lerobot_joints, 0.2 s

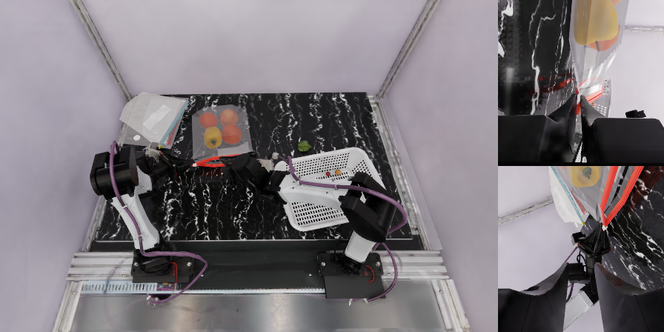R joints 59 99 62 3 26 114, 296 103 169, 76 42 -49, -49 -12 -86, 32. L joints 17 118 35 55 58 -62, 377 253 44, 69 -68 -25, 14 -21 97, 5. Camera -176 13 948, 51 1 -86, 0 -100 -1
{"right_j1.pos": 58.5, "right_j2.pos": 98.8, "right_j3.pos": 61.9, "right_j4.pos": 3.2, "right_j5.pos": 25.8, "right_j6.pos": 114.2, "right_grip.pos": 37, "left_j1.pos": 16.8, "left_j2.pos": 118.2, "left_j3.pos": 34.6, "left_j4.pos": 55.1, "left_j5.pos": 58.3, "left_j6.pos": -62.3, "left_grip.pos": 6}

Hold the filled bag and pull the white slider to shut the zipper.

{"right_j1.pos": 58.6, "right_j2.pos": 106.1, "right_j3.pos": 71.0, "right_j4.pos": 1.8, "right_j5.pos": 26.2, "right_j6.pos": 114.6, "right_grip.pos": 36, "left_j1.pos": 16.6, "left_j2.pos": 107.7, "left_j3.pos": 38.0, "left_j4.pos": 38.8, "left_j5.pos": 56.8, "left_j6.pos": -72.9, "left_grip.pos": 0}
